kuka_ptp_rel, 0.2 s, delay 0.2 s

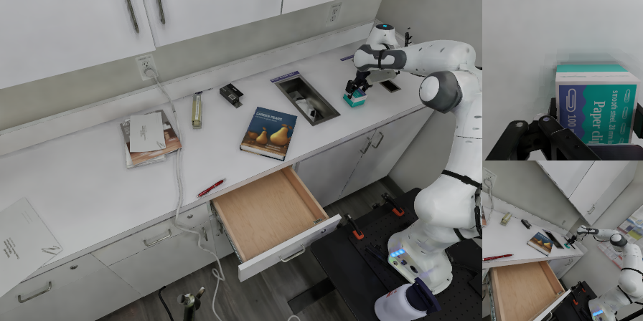R joints -32 43 11 -79 -9 122 -14, 667 -291 39, -1 2 -100, 11 99 2, 70. Camera -33 714 983, 52 -28 -80, -47 -88 0

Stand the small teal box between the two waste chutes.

PTP_REL {A1 0.21, A2 0.06, A3 -0.29, A4 0.16, A5 0.21, A6 -0.03, A7 -0.14}
GRIP(30.2)
